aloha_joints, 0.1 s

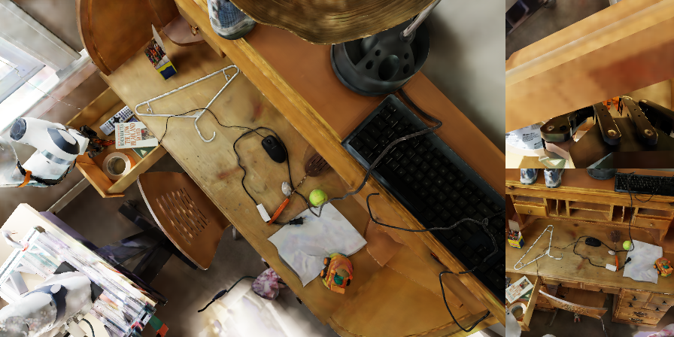R joints 37 56 0 -113 -46 168 117, 410 346 24, 11 -9 -99, 56 83 -1, 20. Camera 627 -287 1091, 7 5 -100, 58 -81 0
[0.654, 0.976, -0.002, -1.972, -0.802, 2.937, 2.041, 0.23]

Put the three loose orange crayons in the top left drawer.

[0.653, 0.967, -0.001, -1.997, -0.806, 2.967, 2.045, 0.00]
